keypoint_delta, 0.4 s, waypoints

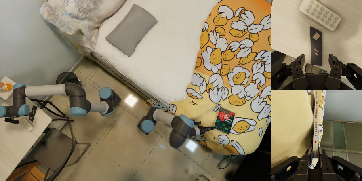R 702 1617 -80, 98 14 17, 13 -99 8, 13. L -902 1466 47, 0 100 0, -97 0 23, 54. Camera 1558, 0 99 16, 100 0 0

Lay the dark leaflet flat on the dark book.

R501409499497502503496527500 L500500500504500499496500501
